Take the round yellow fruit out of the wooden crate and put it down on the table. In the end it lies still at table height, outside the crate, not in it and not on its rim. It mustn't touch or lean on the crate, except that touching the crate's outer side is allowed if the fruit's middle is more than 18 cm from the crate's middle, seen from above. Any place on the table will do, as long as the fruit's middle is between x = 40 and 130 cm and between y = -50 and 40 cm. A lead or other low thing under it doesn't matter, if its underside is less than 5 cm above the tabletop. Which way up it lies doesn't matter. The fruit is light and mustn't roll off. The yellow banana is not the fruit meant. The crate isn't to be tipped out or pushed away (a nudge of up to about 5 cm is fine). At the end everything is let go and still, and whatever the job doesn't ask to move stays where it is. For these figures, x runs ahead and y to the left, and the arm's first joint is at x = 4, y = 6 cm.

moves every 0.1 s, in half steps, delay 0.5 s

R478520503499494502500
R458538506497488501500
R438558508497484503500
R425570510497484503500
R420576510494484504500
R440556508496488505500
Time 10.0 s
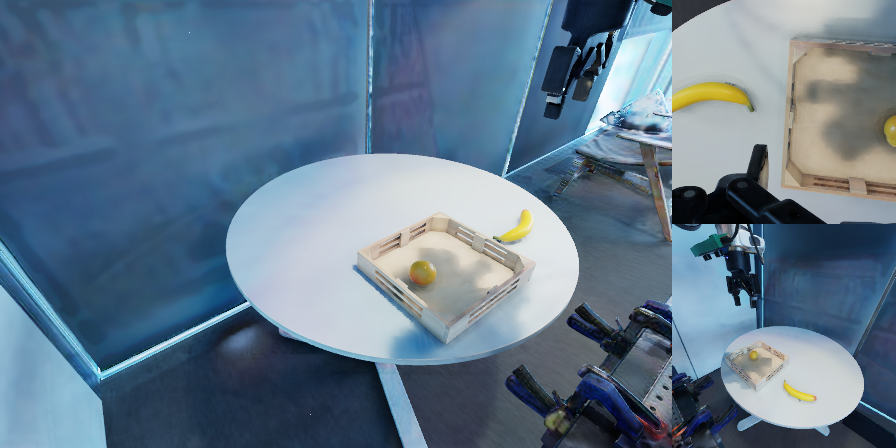C534 R591542384509599508420512441083e643450278

R442554509496490505500
R438554512496488505500
R430558513496486505500
R443546512496490505500
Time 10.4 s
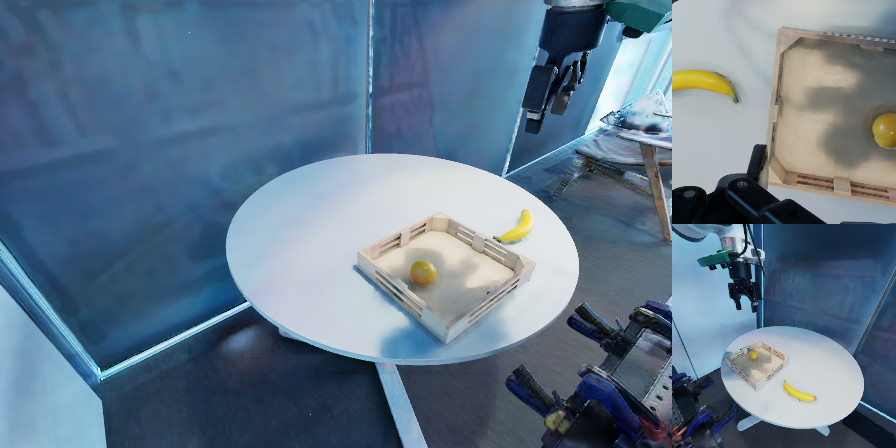C534 R583551385509599507425511435083e639450283

R440552513496490505500
R438556514496490505500
R431566516495488507500
R443552512496490505500
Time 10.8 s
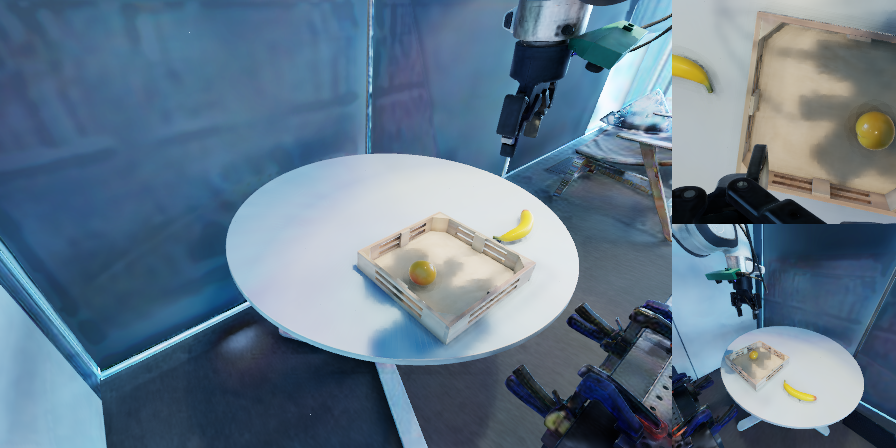C534 R575559386508600506428510431083e634450290

R445558512496488505500
R442562514496488505500
R436570513496486505500
R447554511496490505500
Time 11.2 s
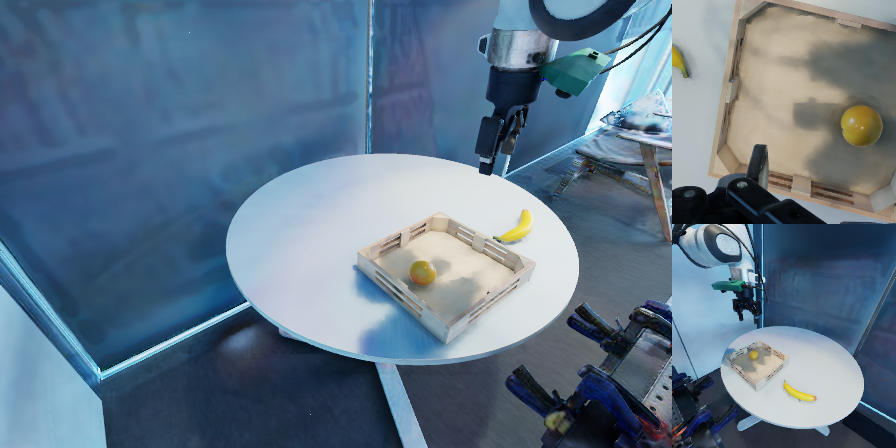C534 R568568387506600505432508428083e629451297

R449562512496490505500
R449566512496490505500
R447576513496488505500
R456560510496490505500
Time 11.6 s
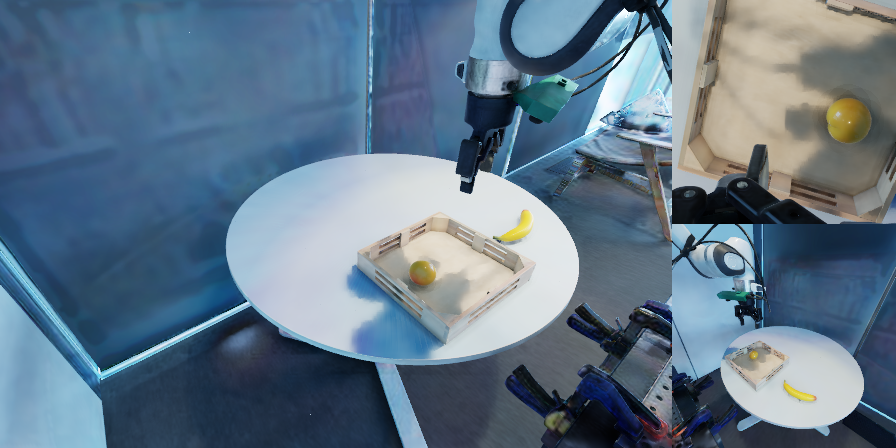C534 R561577388505600504436507424083e623453304

R458568511496490505500
R458572511496488505500
R458578511498488506500
R463564508498490506500
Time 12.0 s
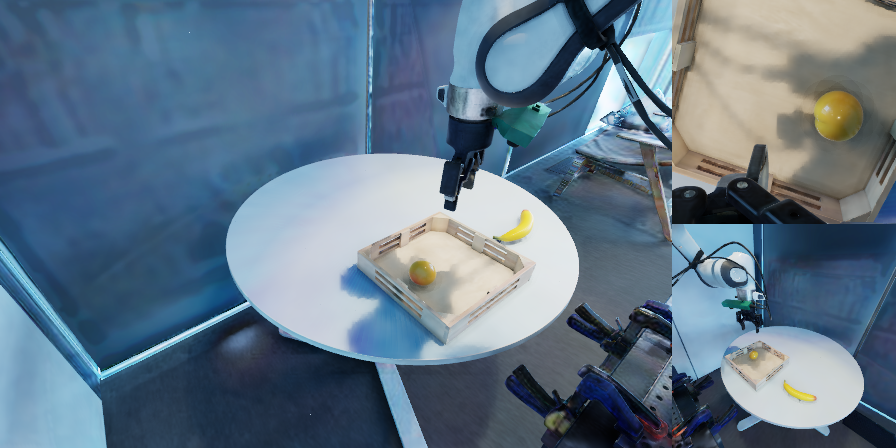C534 R555587388504600503440505421083e618456311

R471560509498492506500
R478552509498492506500
R480544508499492504500
R483538507499494504500
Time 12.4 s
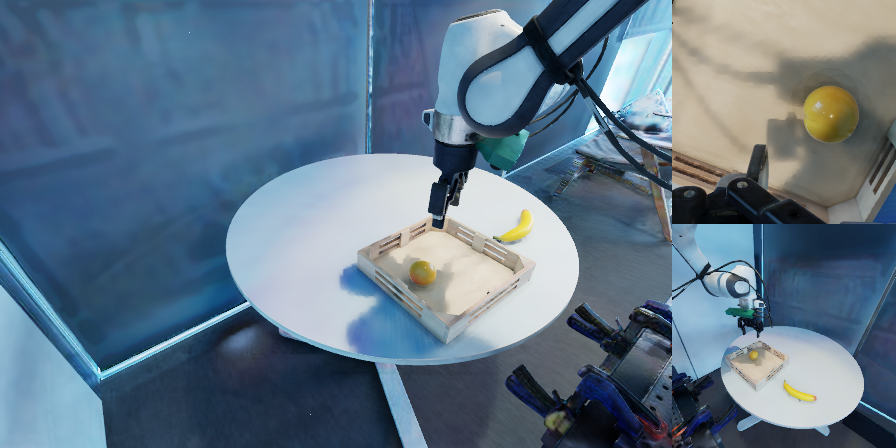C534 R551597389503600502444503417083e612460318

R485532507499494504500
R485526507499496504500
R487522508
R487520506499496504500
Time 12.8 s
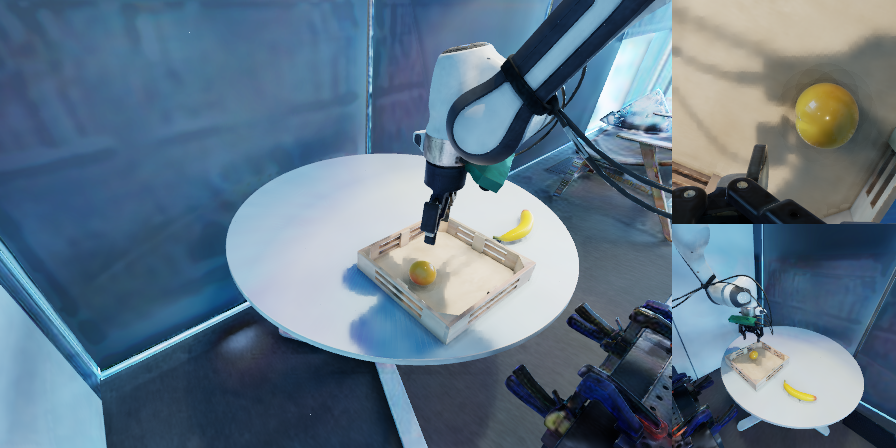C534 R549606389502600501447502415083e608464323

R487520506499496504500
R487520506499496504500
R489516507
R490510505
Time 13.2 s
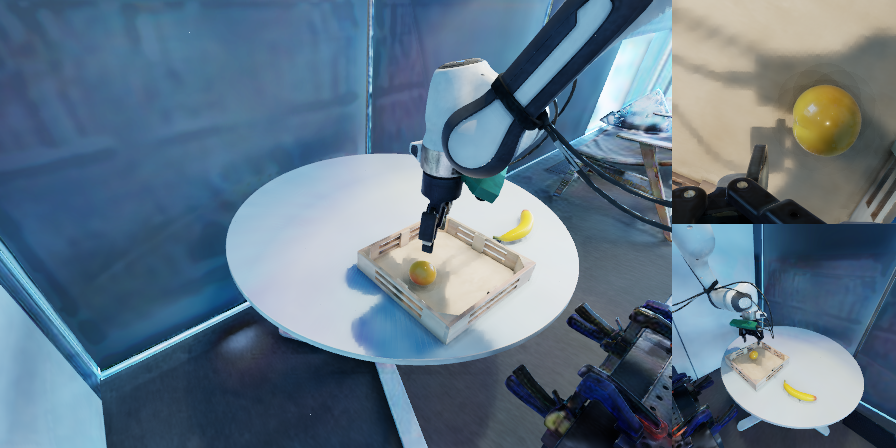C534 R548610389502600500448501414083e606466325

R492504506
R492502506
R492500506
R492500506
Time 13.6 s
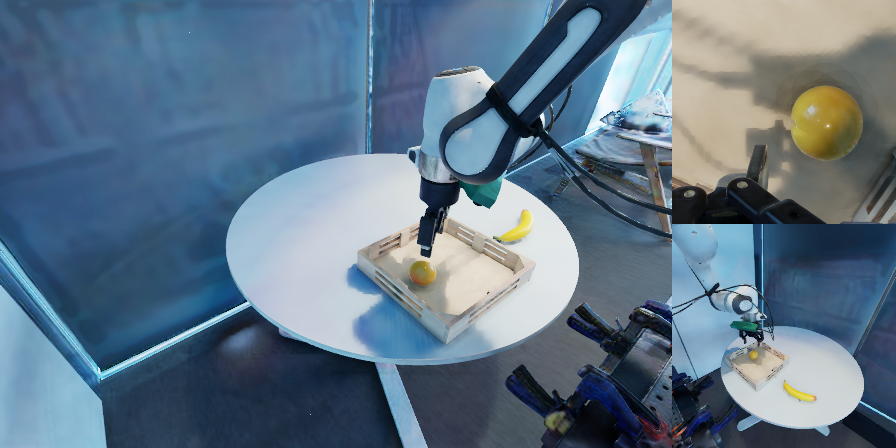C534 R548613389502600500450501414083e605468327

R494500504
R497502503
hold
hold
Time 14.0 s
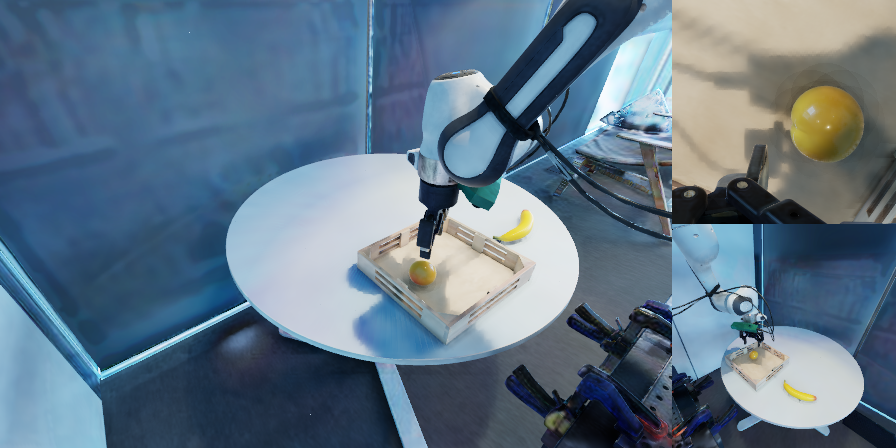C534 R547614389502600500450501413083e605468327

hold
hold
hold
hold
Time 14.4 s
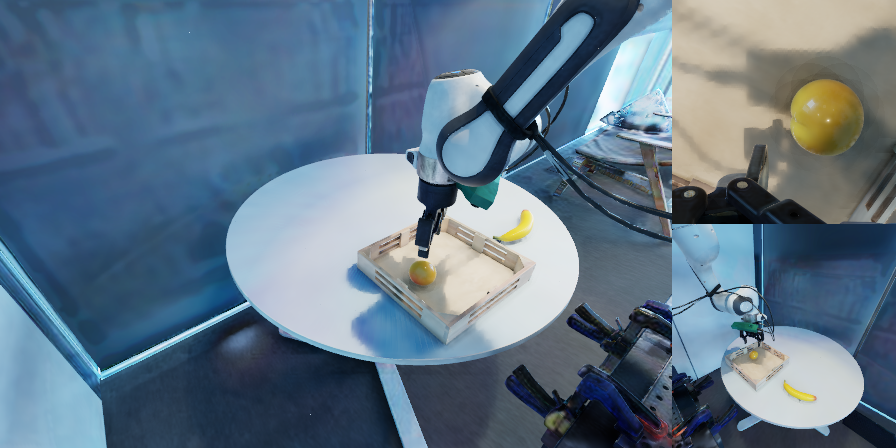C534 R546614390500600500450500413083e605469328

R498528499
R497558501
R497558501
R499568504
R500564506
R499560508
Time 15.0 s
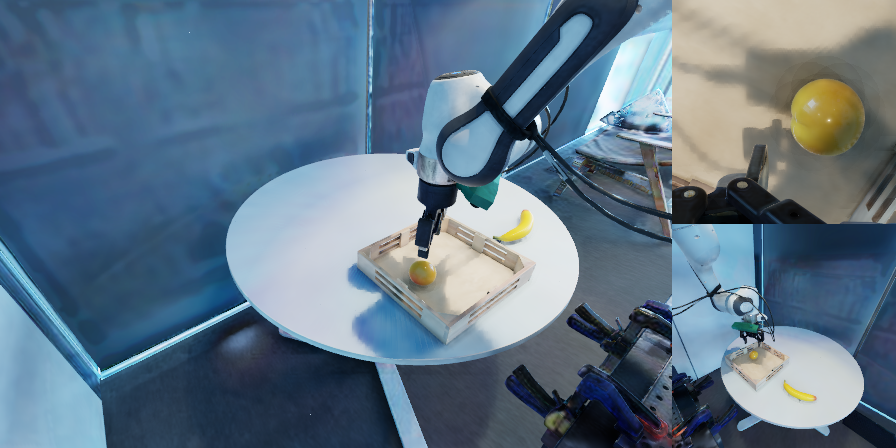C534 R546614390500600500450500413083e604470329

R501552509
R503544510
R503530510
R505524510
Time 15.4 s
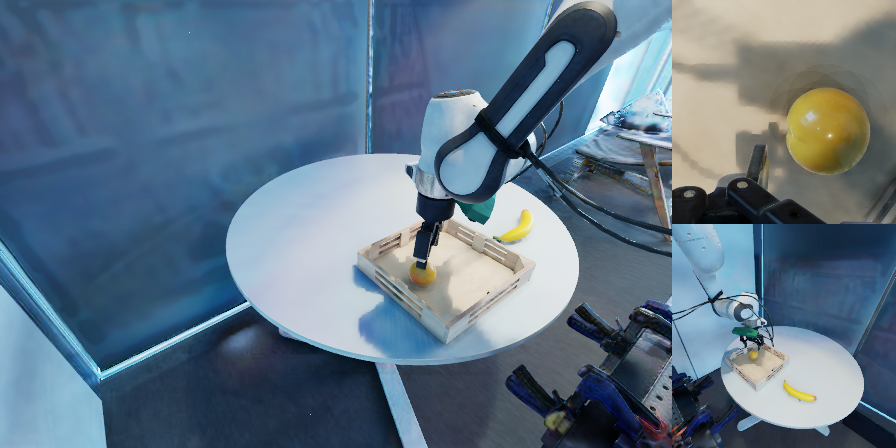C534 R546623389499600499450499413083e602474332

R505520510
R506520508
R506520508
R506522506
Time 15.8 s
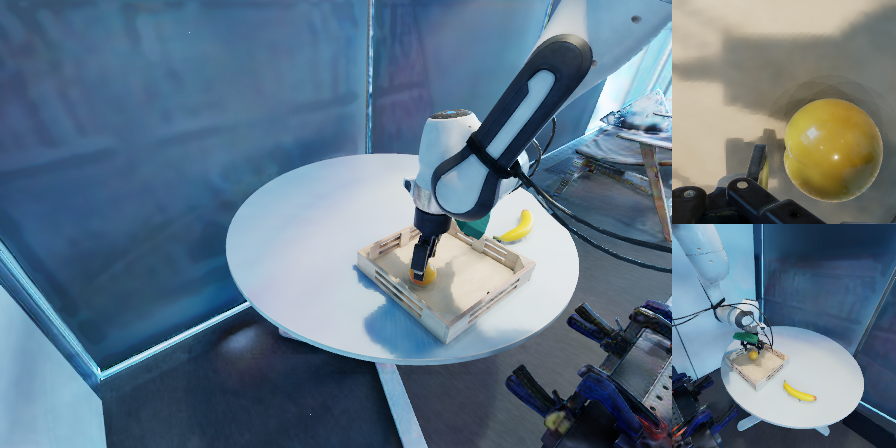C534 R546631389499600498450498413083e599478336

R506520506
R506514506
R506508506503498497500
R506504506504498495500
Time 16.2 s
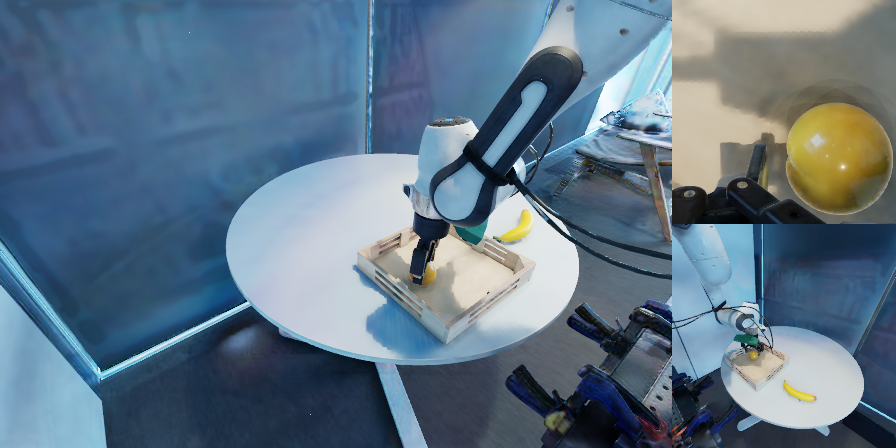C534 R545633389499600498450498414083e598480337

R506502506504498495500
R506500506503498497460
R503500503503498497460
R500500500503500499460
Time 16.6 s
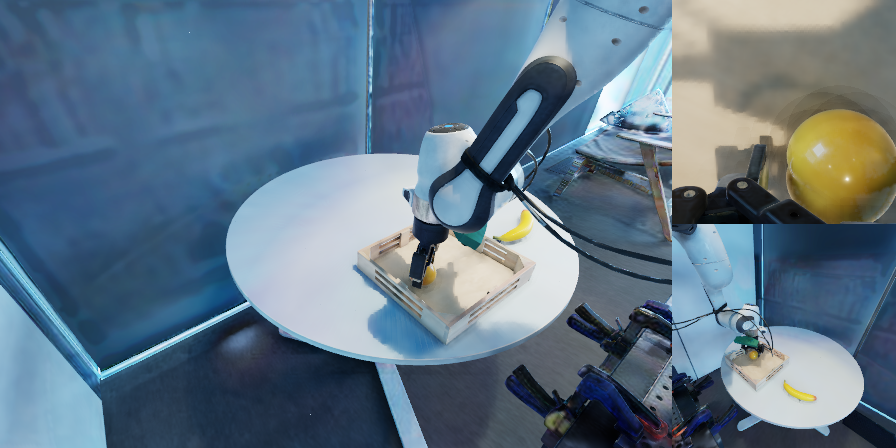C534 R545636389498600498450497414083e598482338

R501500498503502499460
R499500497500502500460
R501502498500502500460
R501502496500500500460
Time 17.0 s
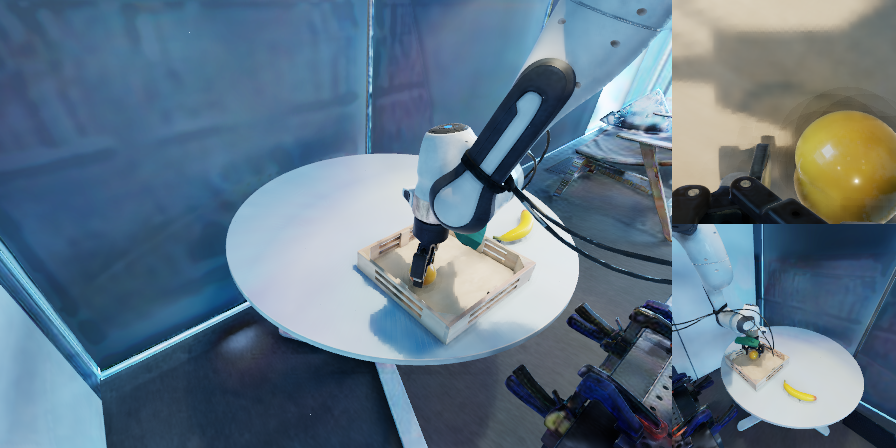C534 R546636390500600499451499413072e597482338

R501502496500500500460
R501502496500500500460
R501502496
R501502496
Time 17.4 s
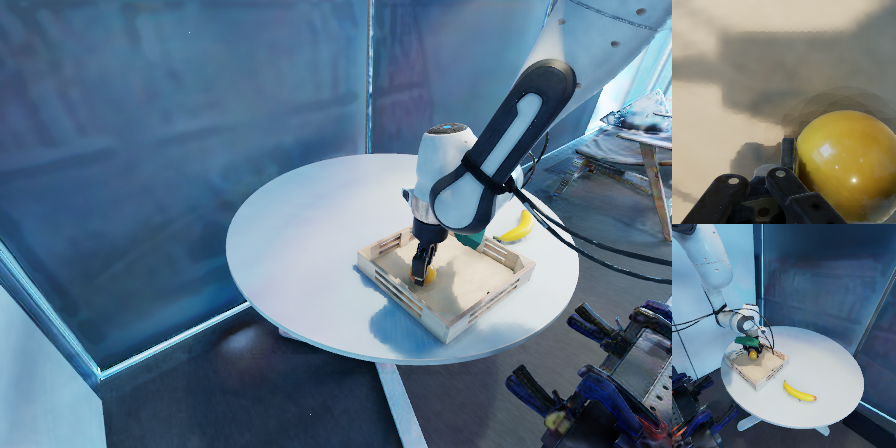C534 R546636391500600500451500413054e597482337

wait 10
R501478496
R501454496
R503416499
R506380500
R526356516
R544344530
R563376545
R574412556494498500490
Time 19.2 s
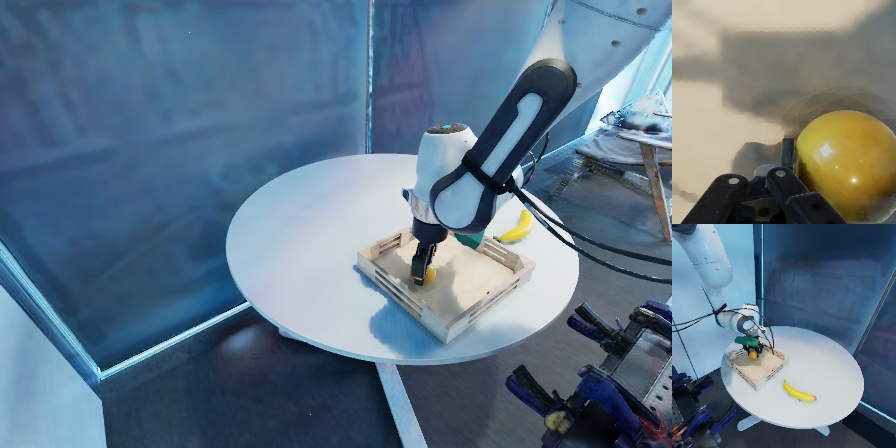C534 R545634391500600501451501413054e598480336

R576446556493498502490
R553472536491498501490
R544480539491498501490
R540482548493498502490
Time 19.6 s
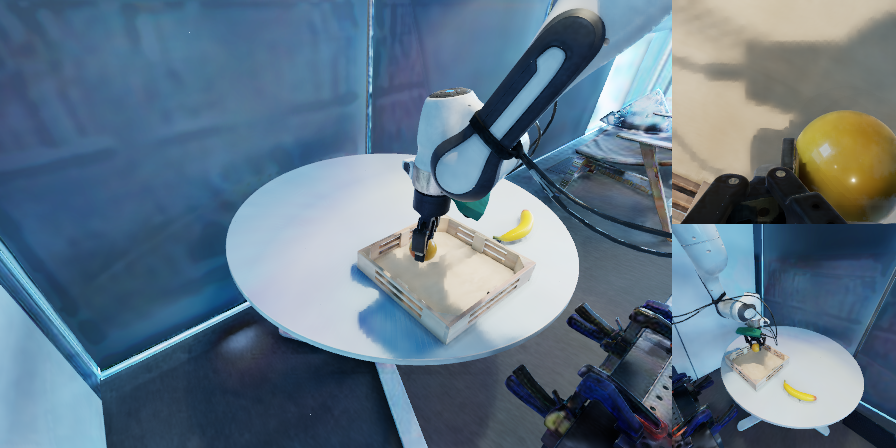C534 R548616398501600503450503414054e603473332

R543482564492498504490
R535486552492498504490
R538490560492498504490
R539492563492496504490
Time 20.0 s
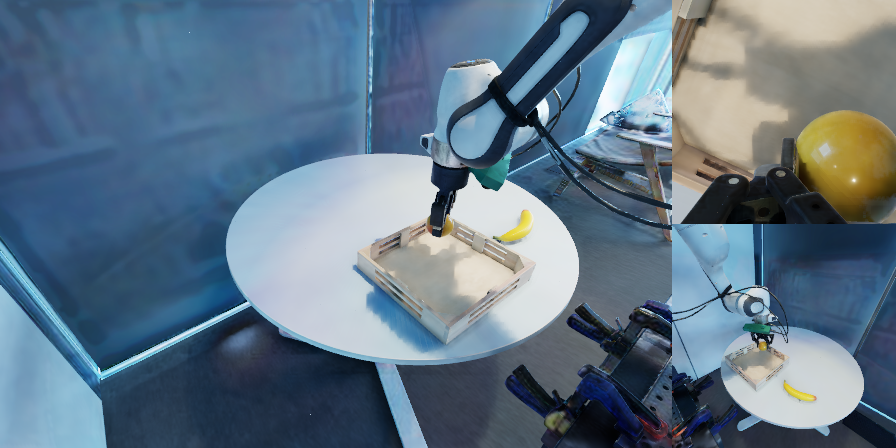C534 R558612406502600503449503414054e609470332

R544492573492496504490
R533492558492498504490
R536492561492498504490
R537492564492498504490
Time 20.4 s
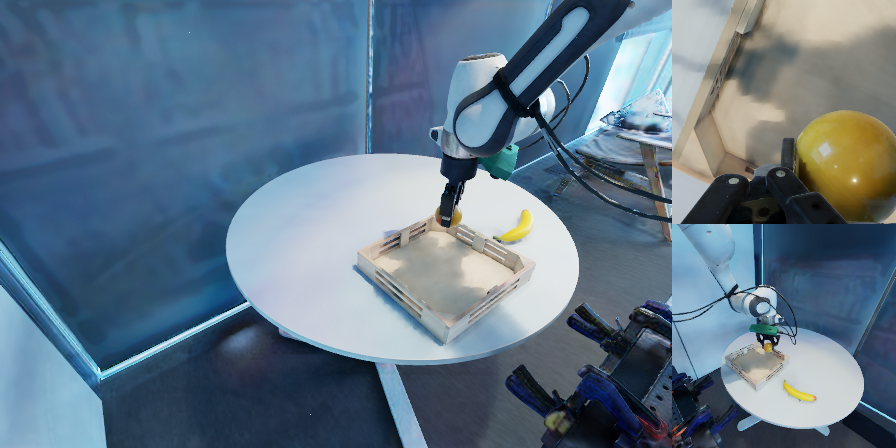C534 R565611414502600503449503414054e612471335

R544490575492496504490
R533490558492498504490
R535492563494498504490
R536492566494498506490
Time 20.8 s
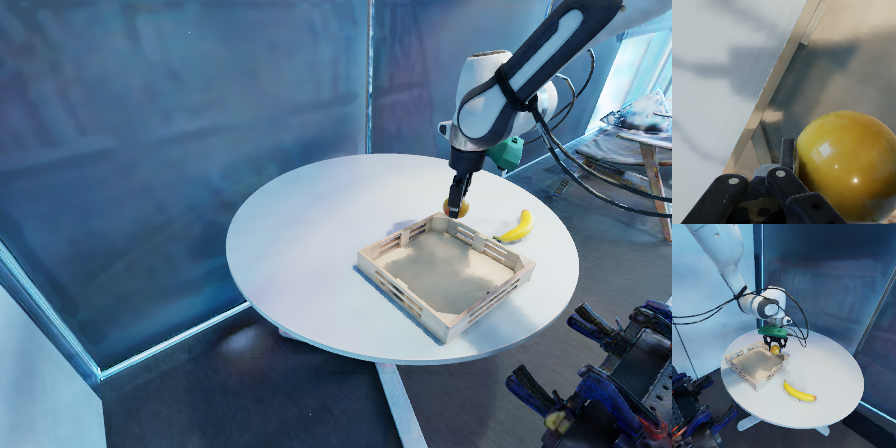C534 R572611423502600503449503414054e614473339

R542492574494496506490
R533492558492496506490
R536500561492498506490
R534510565494498506490
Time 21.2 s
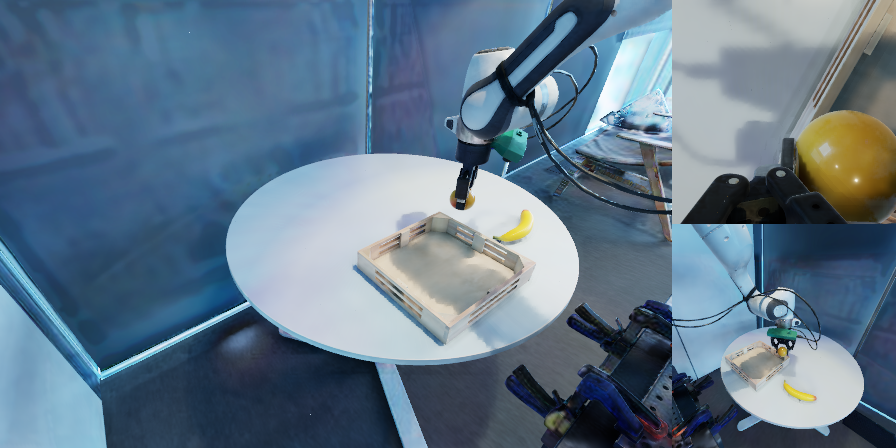C534 R579611432503600503449504414054e616476343

R540518573494498506490
R529514557494498506490
R521534548494498506490
R514552539494496506490
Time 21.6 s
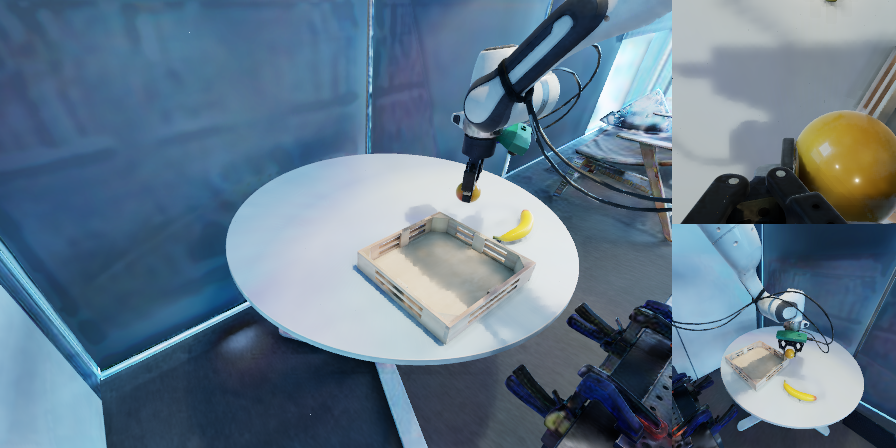C534 R586611441503600503450504414054e618480347

R511566536494496506490
R506552530494496506490
R501550526495498507490
R496544522497498508490
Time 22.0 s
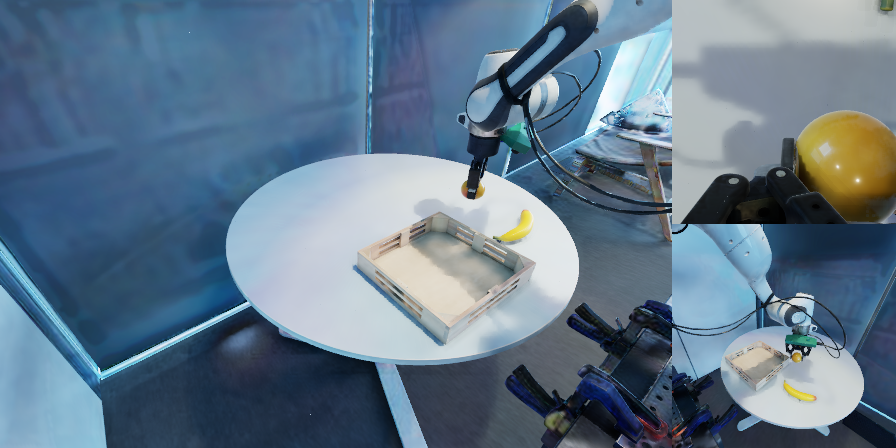C534 R593615449503600503449504414054e619486352

R495540520499498508490
R493536519499498508490
R494526517499498508490
R496518518499498508490
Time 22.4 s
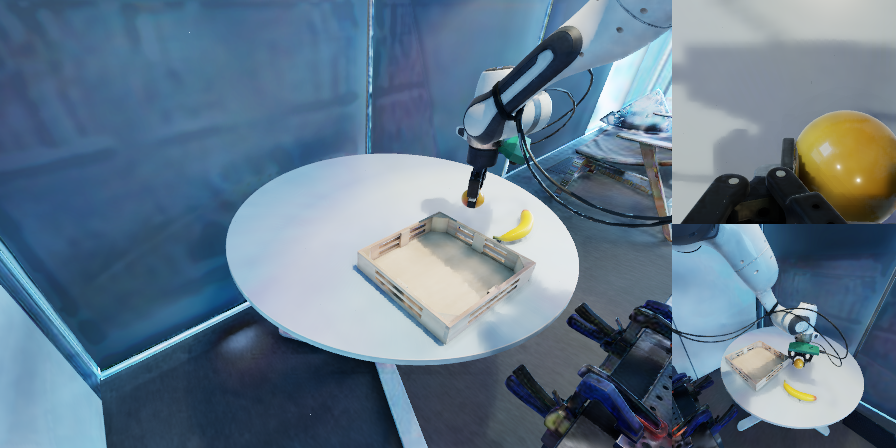C534 R595625451504600500450502414054e619493356

R496512518499498508490
R497510516499498508490
R497510516499498508490
R497510514499498508490
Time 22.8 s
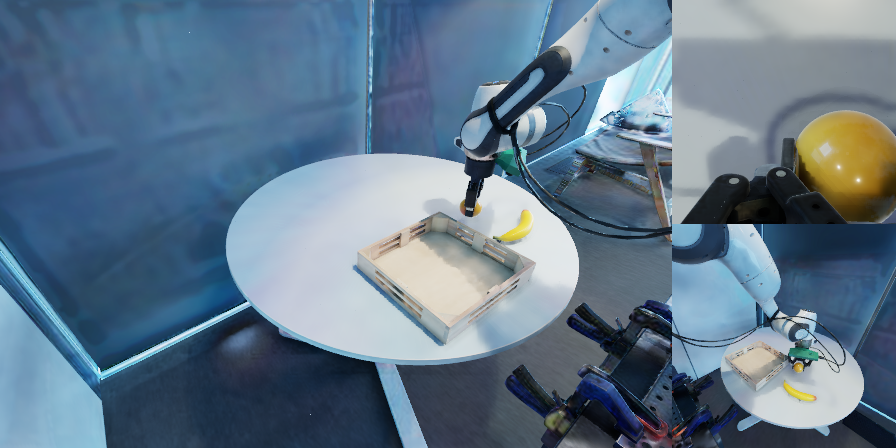C534 R595632452504600500450502414054e619498359

R497510514499498508490
R497506514499498508490
R497500514497498508490
R498500512497498508490
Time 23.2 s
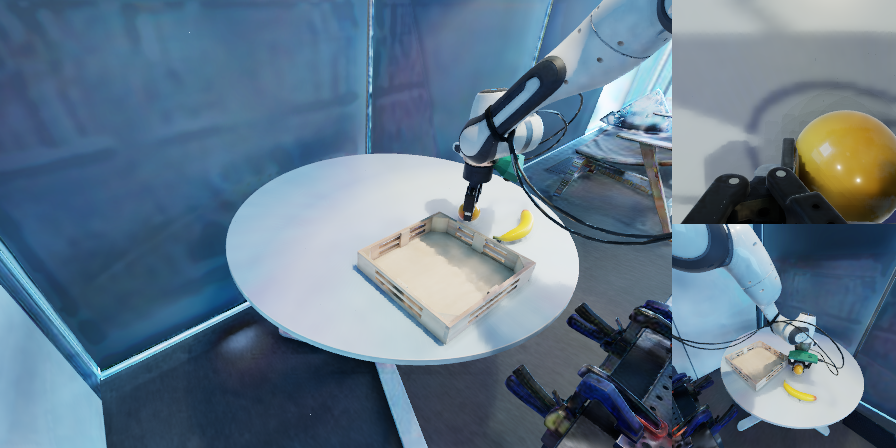C534 R594635452504600500450502414054e619501360

R498500512497498508490
R499500510497498508490
R499500510497498508490
R497500508498498506490
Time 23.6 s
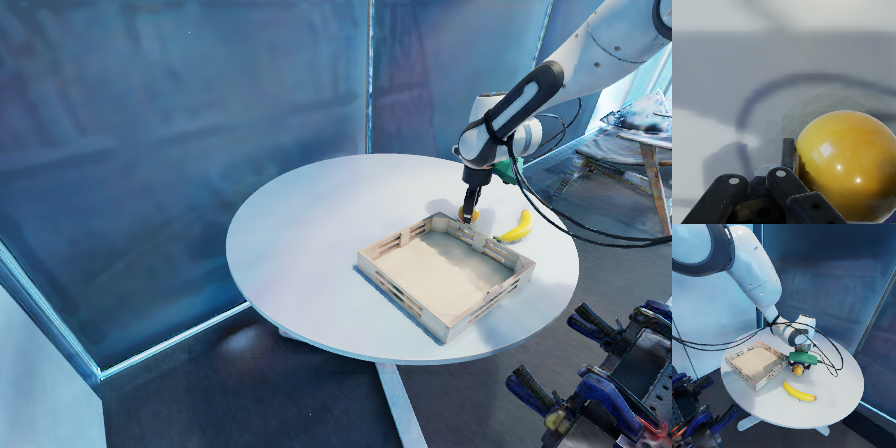C534 R594637452503600501450502414054e618502360

R497500503
R496500499
R495500496
R495500496
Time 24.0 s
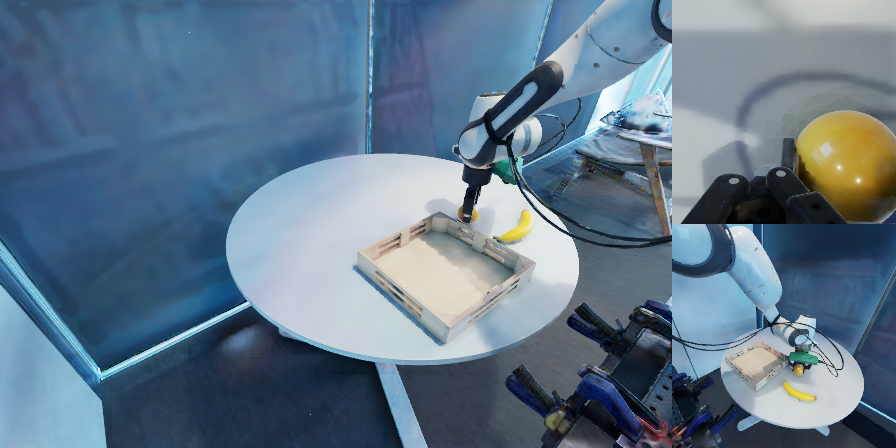C534 R594637453502600501450502413054e619502360

R495500496
R497500497
R498500495
hold
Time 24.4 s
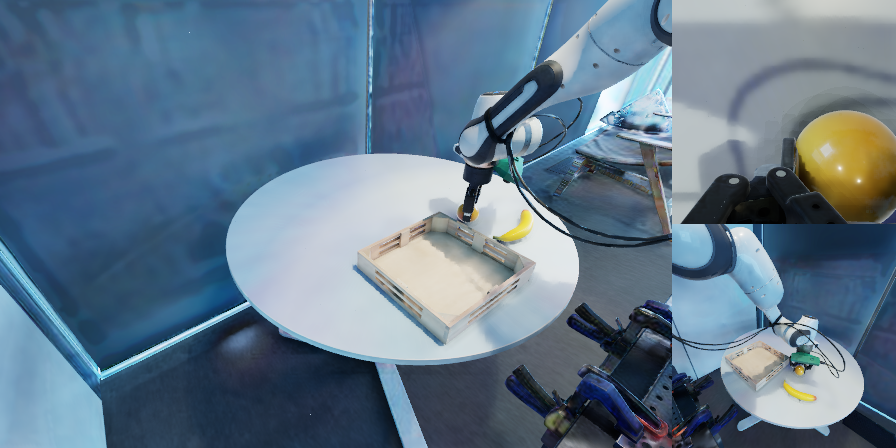C534 R595637454501600500451501413054e619503361

hold
hold
hold
hold
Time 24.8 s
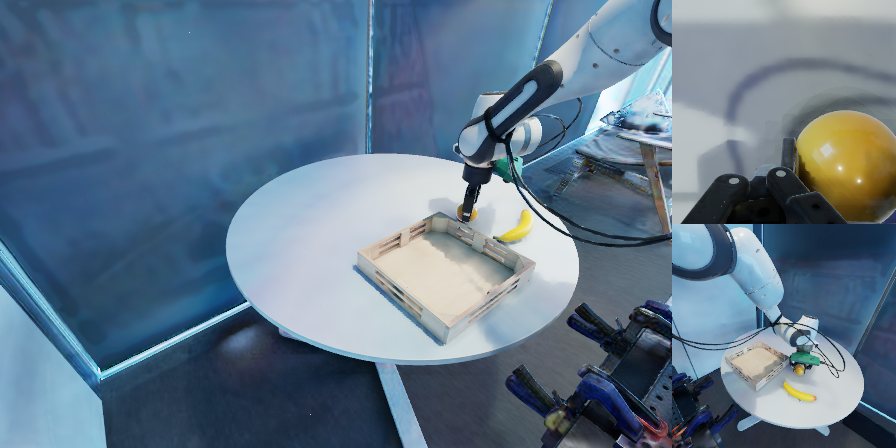C534 R594637454500600500451500413054e619503361

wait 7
R501500498500502500530
R500500500500502500530
R500500500500502500530
R501496504500500500522
R499468508502500501514
R499442510502500501506
R499398510
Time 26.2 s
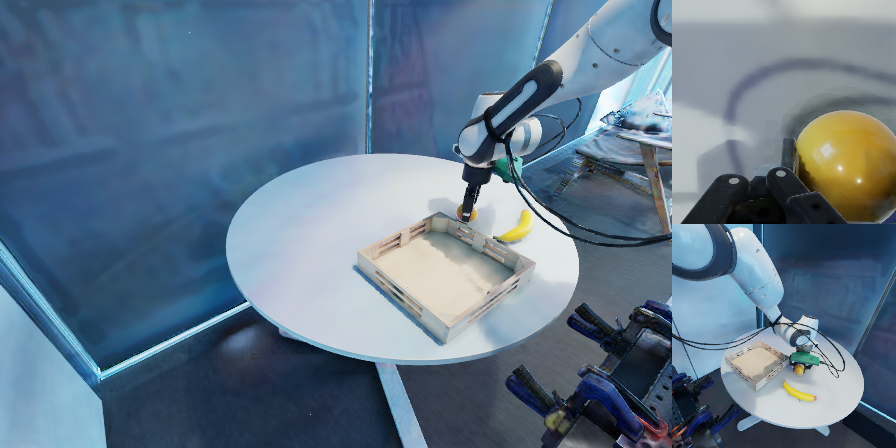C534 R594637454500600499451500413062e619503361

R500360506
R501332503
R504322495
R506368489
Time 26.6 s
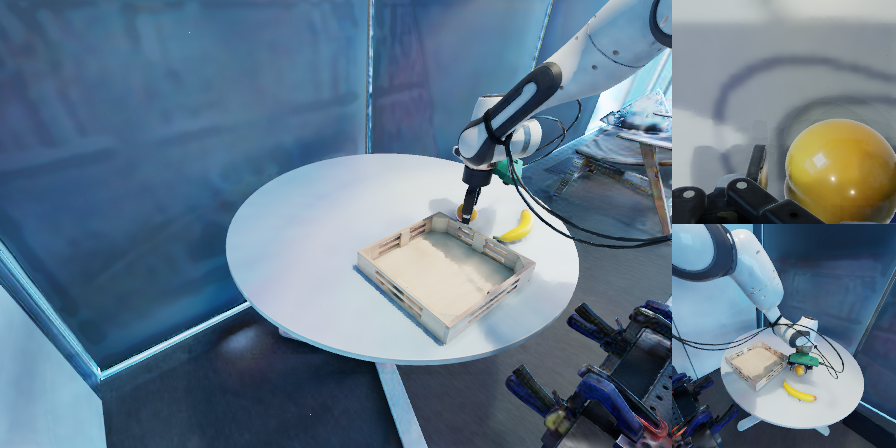C534 R594637453500600499451499413084e620502360

R507420486
R510466484
R508492488
R507496492
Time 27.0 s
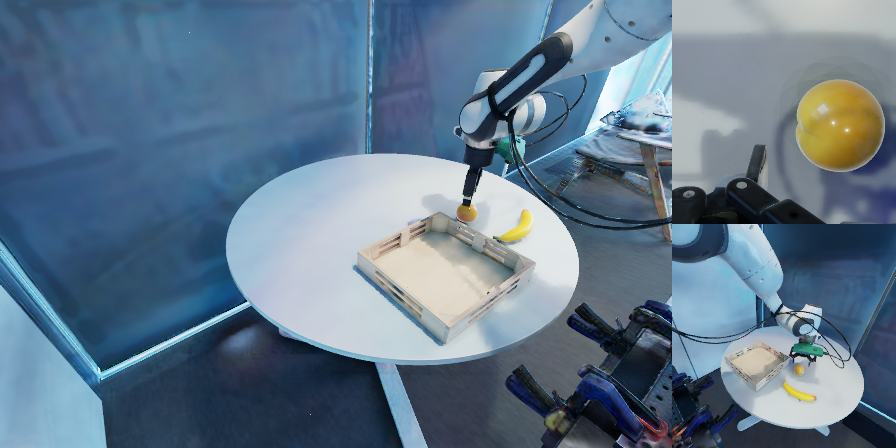C534 R593618456500600499451500413084e620494357

R504492499
R502486505
R500486506
R501490504
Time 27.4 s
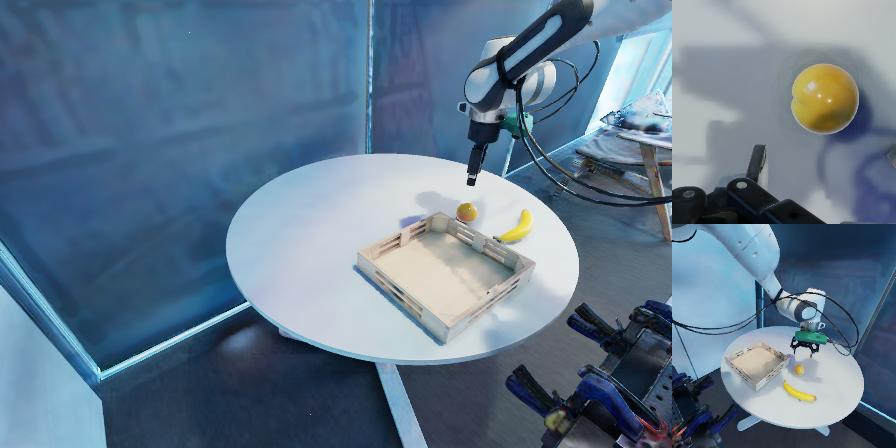C534 R593609454500600499451499413084e621487353

R499496502
hold
R499504502
R501504503
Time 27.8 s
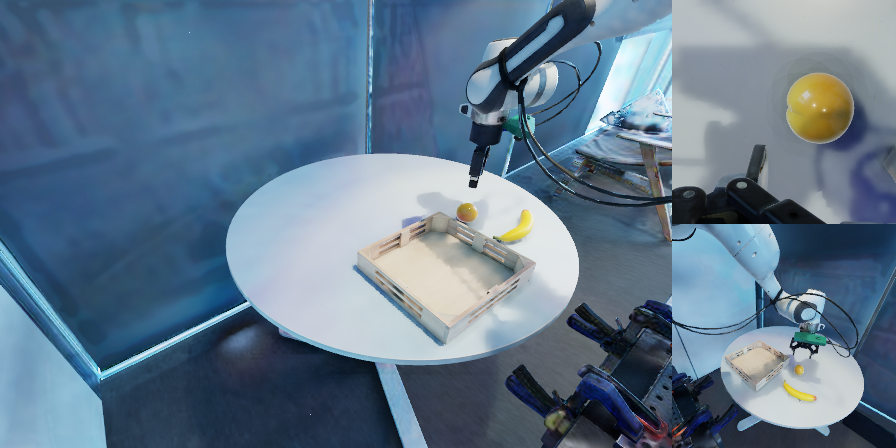C534 R594609454500600499450499413084e622487353

R501502503
R501502503
hold
hold
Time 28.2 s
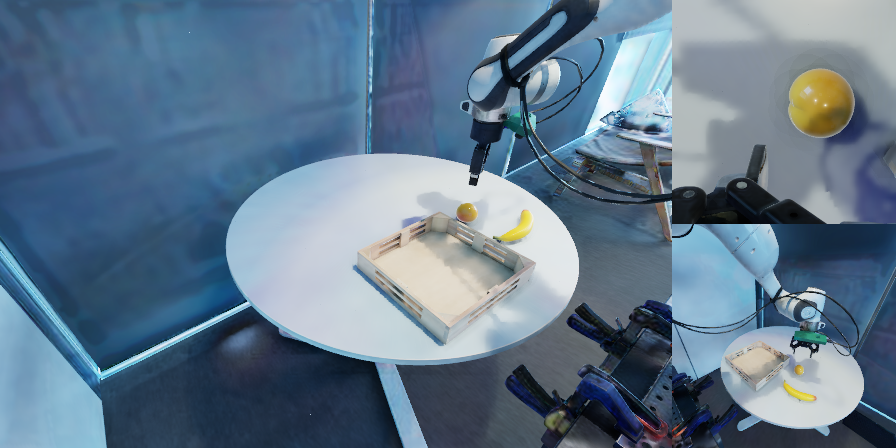C534 R594608454500600499450499413084e622486353

hold
hold
hold
hold
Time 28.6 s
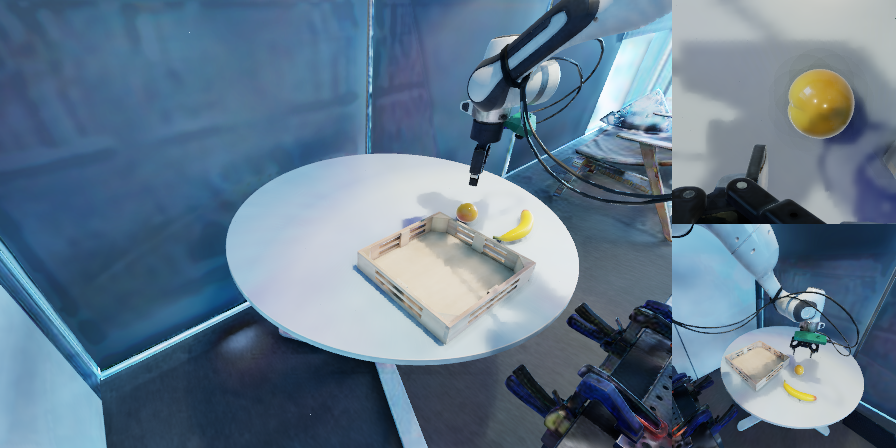C534 R594608454500600499451499413084e622486353

hold
hold
hold
hold
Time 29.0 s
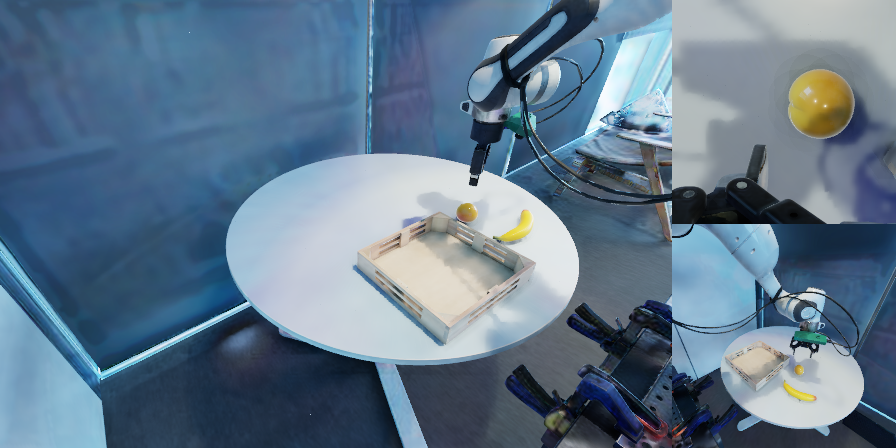C534 R594608454500600499451499413084e622486353

hold
hold
hold
hold
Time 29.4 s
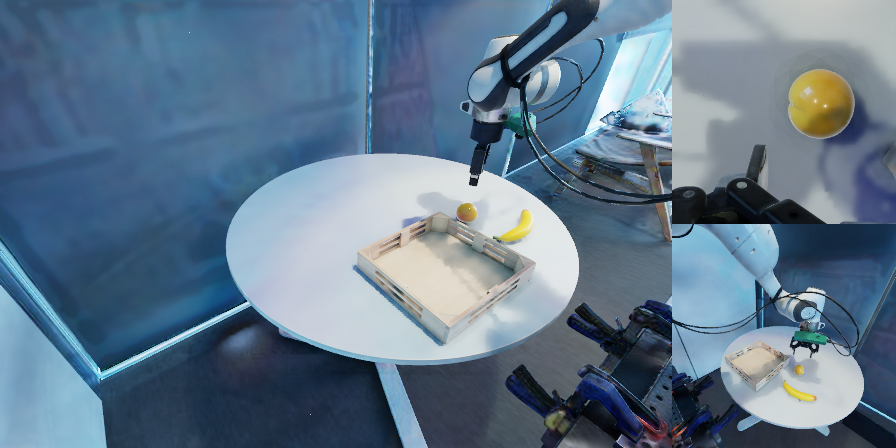C534 R594608454500600499451499413084e622486353

done
